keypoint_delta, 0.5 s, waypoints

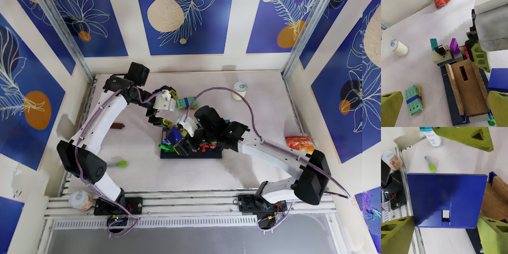R -56 730 367, -77 62 15, 36 24 90, 65. L -82 667 466, 74 67 5, -22 31 -93, 92. Camera 949, -2 86 51, 100 2 0

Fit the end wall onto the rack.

R531509553489458554446407487 L506503502498502499499498507
